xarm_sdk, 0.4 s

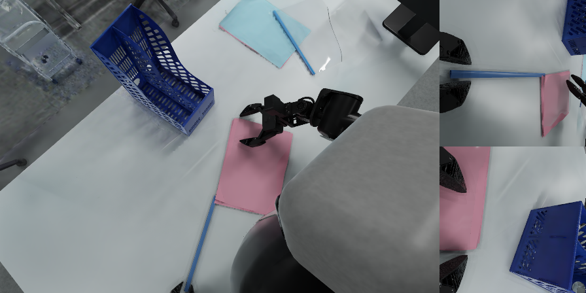R 366 -57 9, 31 70 -64, 90 -44 -4, 91. L -36 314 19, 61 -55 -57, -66 -75 0, 24. Camera 158 112 860, 20 -9 -98, -41 -91 0
right.set_servo_cartesian([365.7, -56.8, 9.5, -176.0, -49.8, 60.8])
right.set_gripper_position(841)
left.set_servo_cartesian([-35.6, 314.5, 18.9, 179.7, -55.2, -41.4])
left.set_gripper_position(220)

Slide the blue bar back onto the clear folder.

right.set_servo_cartesian([365.4, -56.4, 4.1, -175.9, -49.8, 60.8])
right.set_gripper_position(849)
left.set_servo_cartesian([-37.4, 314.4, 14.4, 179.5, -55.3, -41.1])
left.set_gripper_position(217)
